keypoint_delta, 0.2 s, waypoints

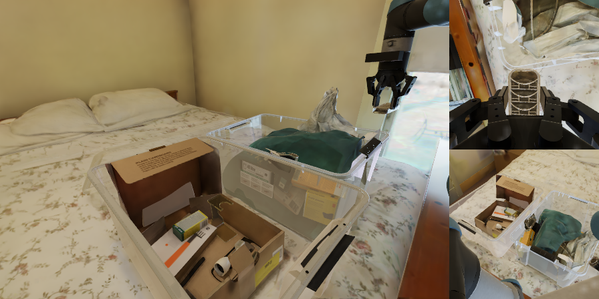R 534 170 727, 2 99 -10, -50 9 86, 42. Camera 453, -1 41 91, 100 2 0

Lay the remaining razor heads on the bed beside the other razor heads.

R500534543479503536520495467
